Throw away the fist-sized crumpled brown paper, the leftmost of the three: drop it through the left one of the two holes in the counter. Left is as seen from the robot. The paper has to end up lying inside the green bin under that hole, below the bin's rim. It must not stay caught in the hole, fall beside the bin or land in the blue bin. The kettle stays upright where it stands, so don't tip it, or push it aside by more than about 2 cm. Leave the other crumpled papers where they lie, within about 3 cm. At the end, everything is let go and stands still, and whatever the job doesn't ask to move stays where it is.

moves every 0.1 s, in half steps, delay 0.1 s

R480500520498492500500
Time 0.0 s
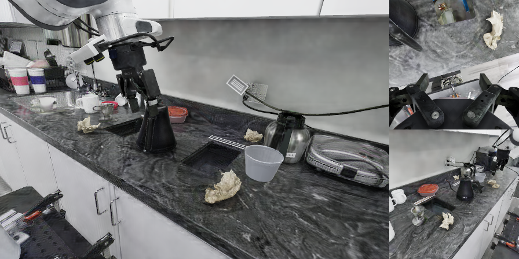C522 R473544366525597500567483428088e375451284

R459498539498482502500
R439498557496470504500
R428496568496464504500
R435496559495466505500
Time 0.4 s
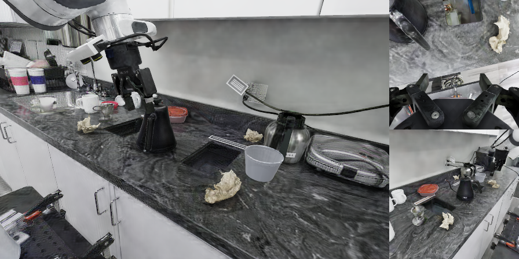C522 R468544372525597501573482434088e376451283

R433494557493462505500
R433492559493456507500
R448492546493464505500
R448490550493462507500
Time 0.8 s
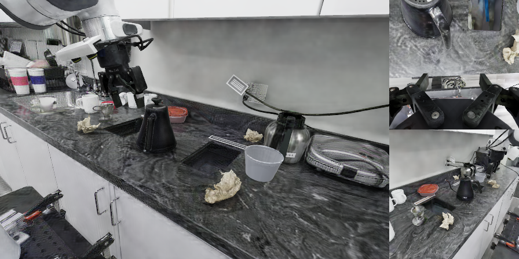C522 R457544381523597505586482452088e379451281

R446490552491458507500
R439490559491452507500
R434490565489448507500
R436492565489446507500
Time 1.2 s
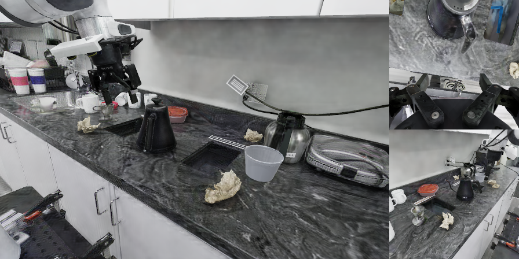C522 R450544388521598506593482469088e383450281

R436492563489444509500
R438494563489444509500
R440494561489446509500
R440496561489446509500
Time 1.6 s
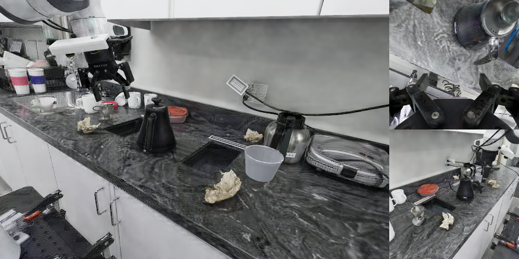C522 R440544398517598508599483500088e389447284

R440496561489446509500
R442498562489446509500
R442498562489444509500
R442500562489444509500
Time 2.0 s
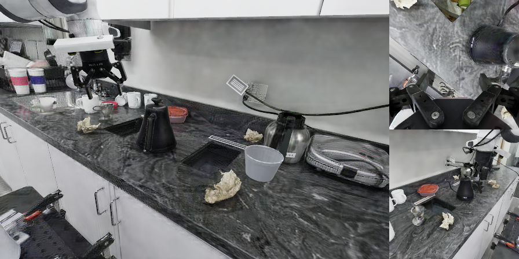C522 R432544405513599508596485523088e393445289

R442502564489446509500
R442504564489446509500
R440506565489446509500
R440508567489446509500
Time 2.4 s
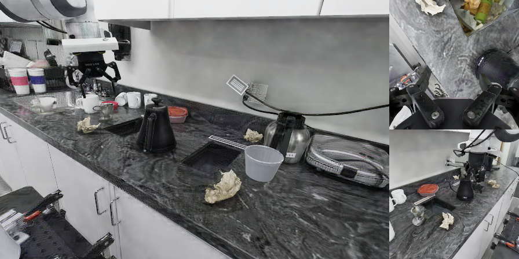C522 R423545413509599507586489549088e397443296

R437510569491444509500
R435514573491446509500
R433518575491446507500
R453512559493460505500
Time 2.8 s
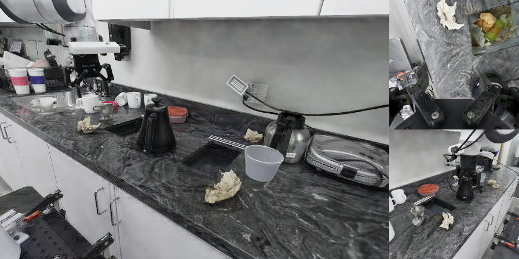C522 R412548423505600505567493574088e400442307

R453518561493464505500
R448522564493462507500
R451520561495466507500
R446528564495468505500
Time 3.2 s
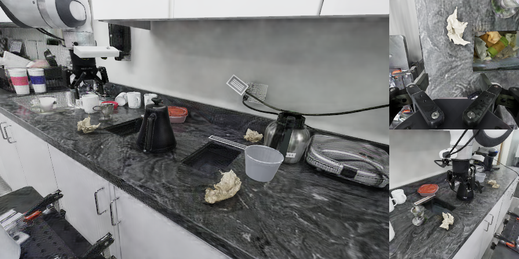C522 R406551429503600502555497584088e401442315

R448532564495474505500
R448534562498476504500
R455530559500480504500
R466522548500486504500
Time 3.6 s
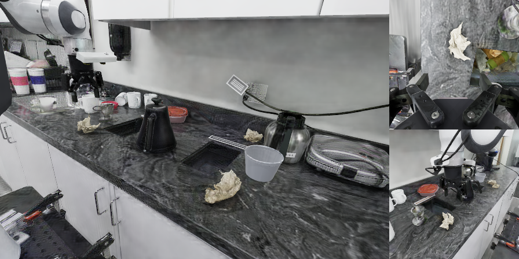C522 R399556435502600499544500590088e401443325

R475518541502492504500
R480514536502496504500
R480512532
R480510530
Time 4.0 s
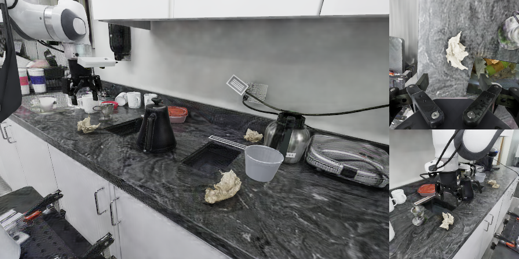C522 R396560439501600498540501592088e400444331

R481510528
R481510528
R481508526
R483508526
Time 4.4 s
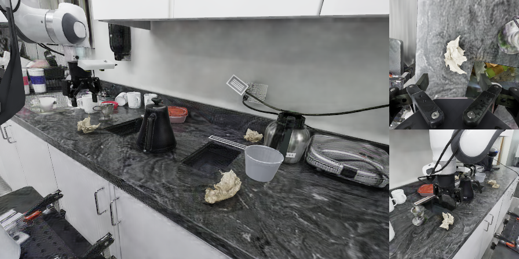C522 R394563441501600498539501592088e400445334

R485504522
R487500521
R490496517
R490494517
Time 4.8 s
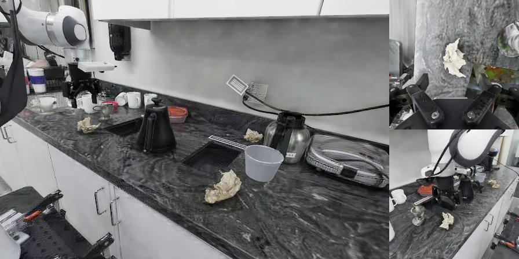C522 R394564442501600498538502592088e400446335

R490494515
R490494515
R492496513
R495498507
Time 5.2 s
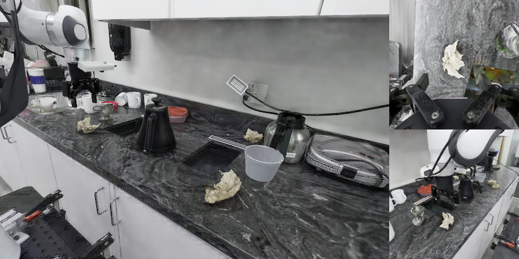C522 R393564443500600499539501592088e400446336

R498500504
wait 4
R500518500
R500538500
R498566498
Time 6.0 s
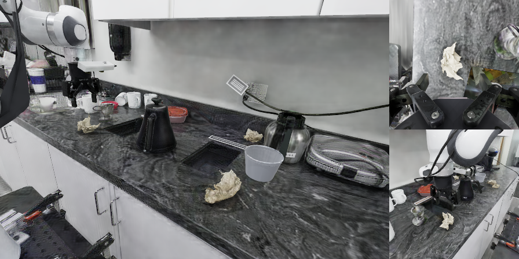C522 R392564444500600500539500592088e400446337

R498584496
R499576492
R501570492
R503558492
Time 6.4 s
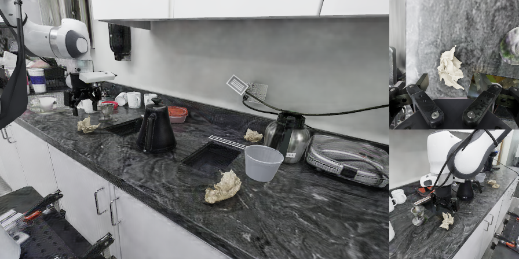C522 R391576444499600499540501592088e400449343

R503548492
R505542491
R505532491
R505526491
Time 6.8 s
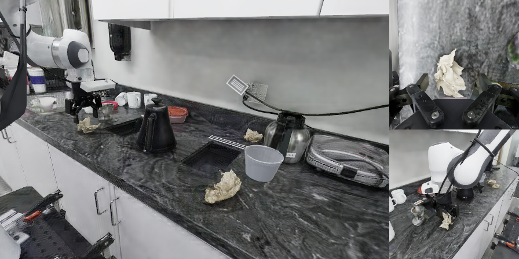C522 R391582445498600499540501592088e400450347

R505522491
R507520491
R507522491
R507522491
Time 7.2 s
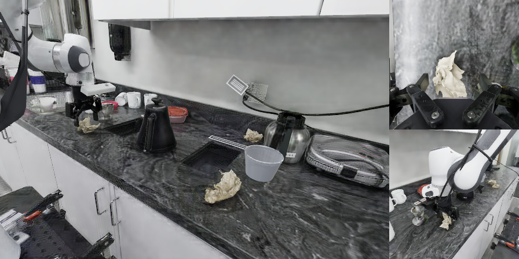C522 R391585445498600499540501592088e400451349

R507520489
R507514489
R507508489
R509502491500496496500
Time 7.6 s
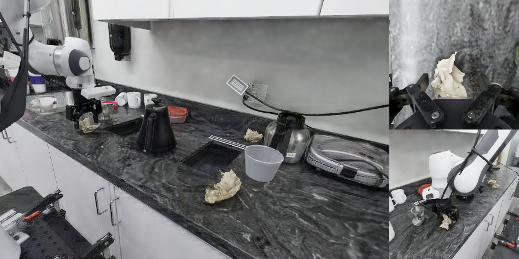C522 R391588445498600499540502591088e400452350

R509500491502496496500
R507500491
R507498491
R505496493
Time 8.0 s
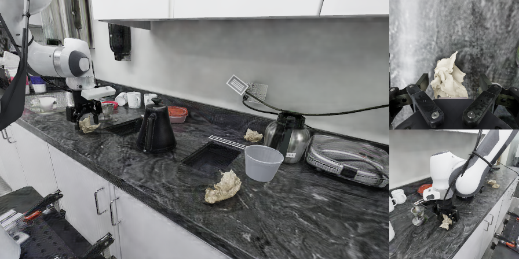C522 R391589444499600500539501592088e400452350

R505492495
R502492496
R502494498
R502496498
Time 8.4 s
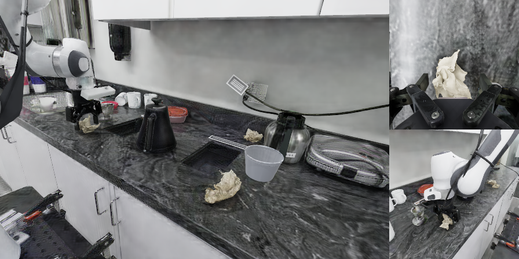C522 R391588444500600500539500592088e400452350

hold
hold
hold
hold
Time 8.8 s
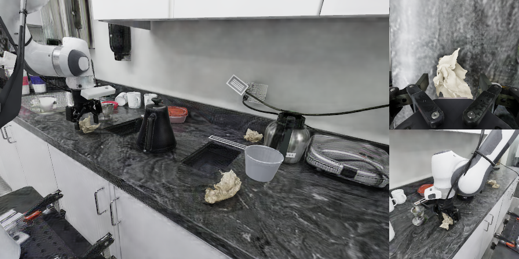C522 R392588443500600500539500592088e400451349

hold
R500502502498500500460
R500502502498500500460
R500502502498500500460
R500502502498500500460
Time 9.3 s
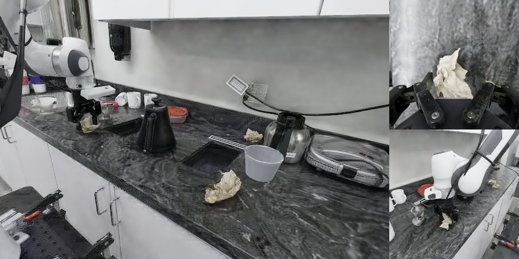C522 R392588443500600500539500592066e400451349

R500502502498500500460
R500502502498500500460
R500502502498500500460
R500502502498500500460
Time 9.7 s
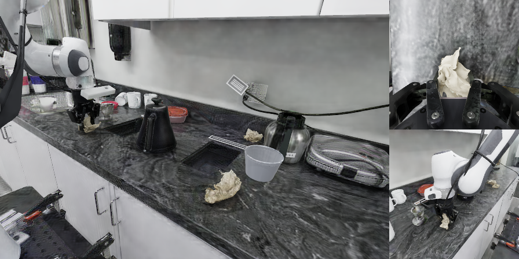C522 R392588443500600500539500592047e400451349

R500502502498500500460
hold
hold
hold
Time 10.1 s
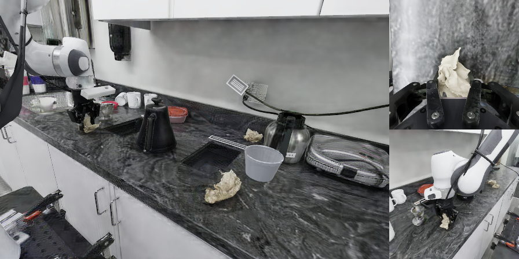C522 R392588443500600500539500592047e400452349

hold
R507480505500502500490
R513460508
R530446516502518500490
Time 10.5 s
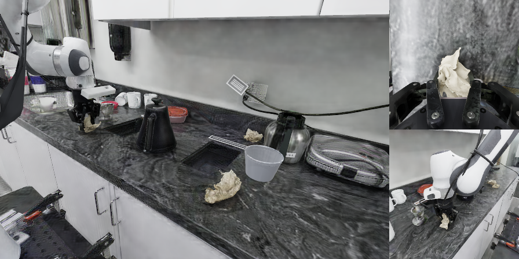C522 R392587444500600499539501592047e401452349

R542438521502534500490
R550444520502544500490
R552452520500550500490
R548466518500552500490
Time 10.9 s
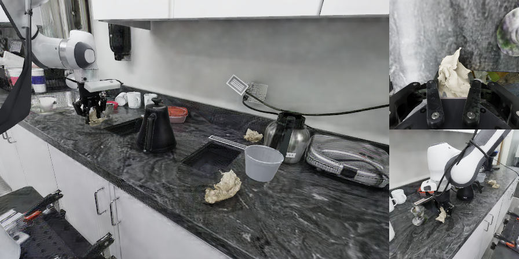C522 R399580448500600500555500583047e402451348

R544474517500552502490
R540482519502552502460
R538488521502552502460
R536494522502554502460
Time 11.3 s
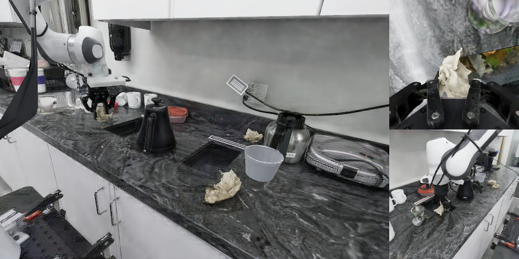C522 R406577451501600500575499566045e403451349

R536498522500554504490
R535500524500554504490
R535500524500554504490
R533500526500554504490
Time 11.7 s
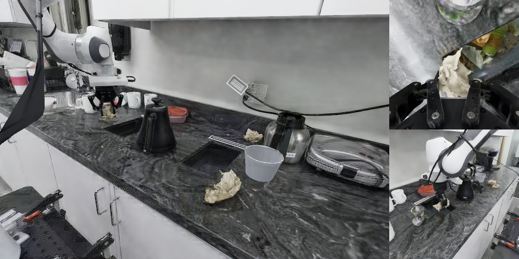C522 R412577454502600500589498546045e404452350

R533502526502554504490
R533502526502554504490
R533504526502554504490
R535508526502554504490
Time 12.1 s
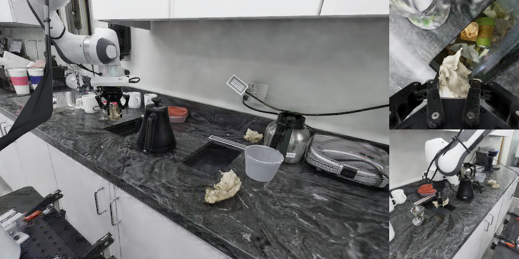C522 R419577457502600500598498518045e405454354

R535510528500554504490
R537516529500554504490
R539522531502552504490
R539530531502550504490
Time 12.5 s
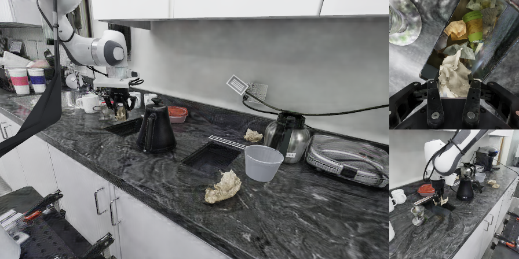C522 R424579460502600500600498494045e406457357

R535534530502544504490
R529534528502536504490
R519524524502526504490
R514520522504516504490
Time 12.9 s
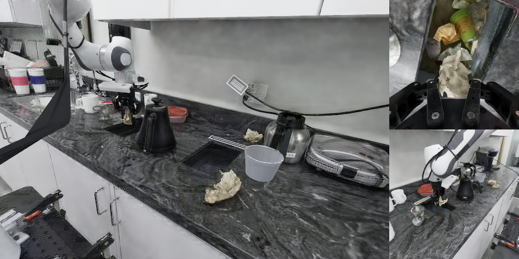C522 R430584463502600499596498474045e407460362

R510518519504508504490
R506516515504504504490
R506516515504504502490
R506516515
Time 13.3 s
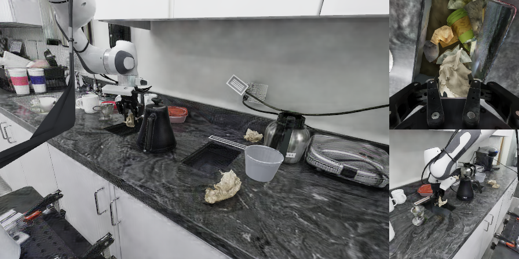C522 R432587464501600498595498469045e408463365

R506514517506502503490
R506514517506502503490
R504510515506502503490
R502506514506500503490
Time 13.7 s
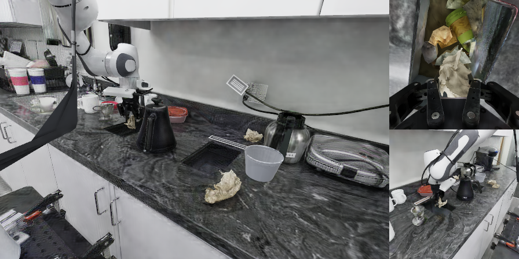C522 R433589465502600497595498469045e409464366

R500502514506500503490
R499498512508500503490
R499498512508500503490
R499498510506500503490
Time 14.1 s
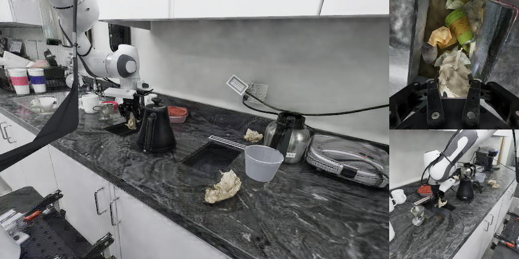C522 R433590466501600498595498468045e409465367

R499498506
hold
hold
hold
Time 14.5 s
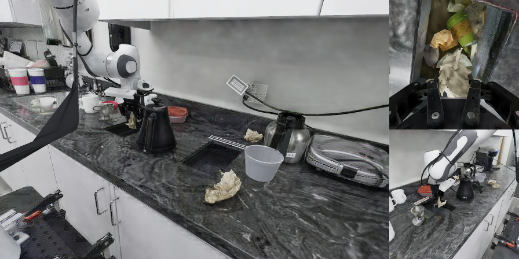C522 R433590467500600500595500468045e409465367

hold
R496502498
R496502498
R496500498
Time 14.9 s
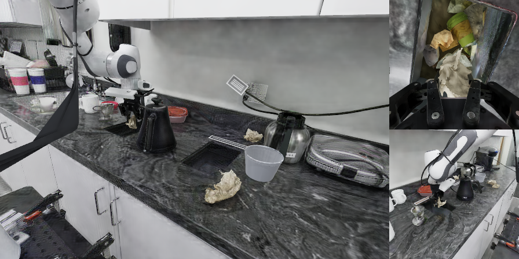C522 R433590467500600500595500469045e409465367

hold
hold
hold
hold
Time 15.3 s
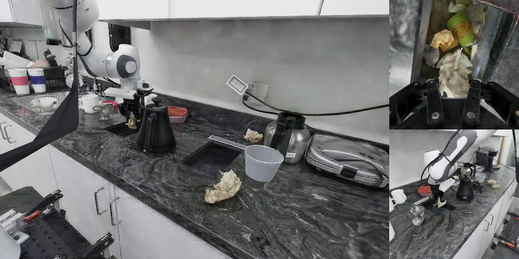C522 R433590467500600500595499469045e409465367

hold
R500498498500500500540
R500498498500500500540
R500498498500500500540
R500498498500500500535
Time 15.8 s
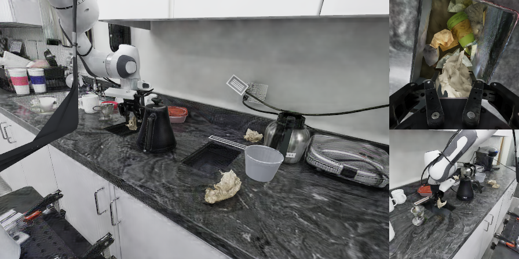C522 R433590467500600500595499469058e409465367

R500498498500500500526
R500498498500500500517
R500498498500500500507
hold
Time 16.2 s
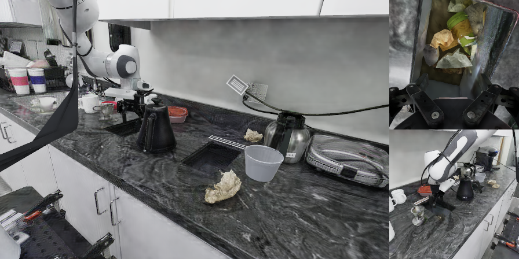C522 R433590467500600500595499469089e409465367

hold
hold
hold
hold
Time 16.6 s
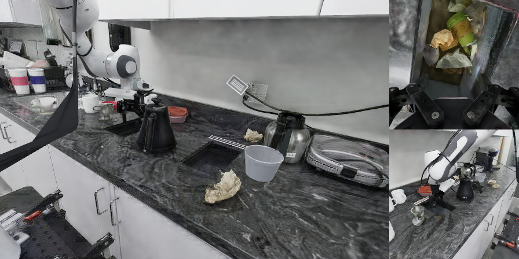C522 R433590467500600500595499469089e409465367

hold
hold
R490478485
R479458469
R464430447
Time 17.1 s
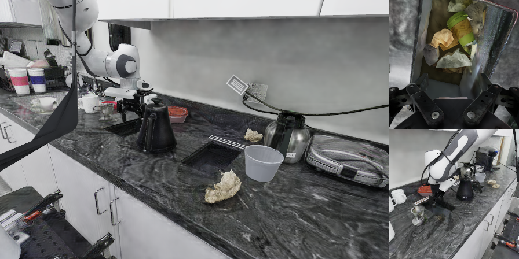C522 R433588466500600500595500469089e408463364

R454408430
R453404422
R455408418
R471438436
